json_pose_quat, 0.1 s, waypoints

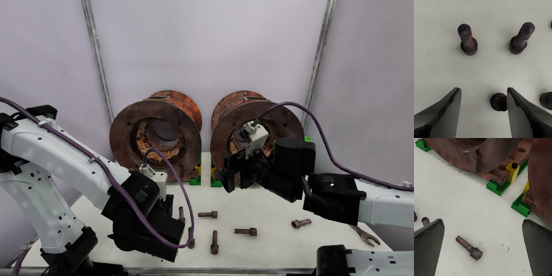R 187 -66 238, 73 68 -6, 68 -73 8, 75. L 113 129 96, 86 6 -51, 6 -100 -2, 44. Camera -238 -42 500, 93 8 -37, 9 -100 0
{"right": {"position": [0.187, -0.066, 0.238], "rotation": [0.226, -0.667, -0.292, -0.647], "gripper": 0.075}, "left": {"position": [0.113, 0.129, 0.096], "rotation": [0.024, -0.870, -0.020, -0.493], "gripper": 0.044}}

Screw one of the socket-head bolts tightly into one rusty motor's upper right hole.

{"right": {"rotation": [0.224, -0.666, -0.293, -0.648], "gripper": 0.074}, "left": {"position": [0.105, 0.108, 0.086], "rotation": [0.015, -0.868, -0.021, -0.496]}}
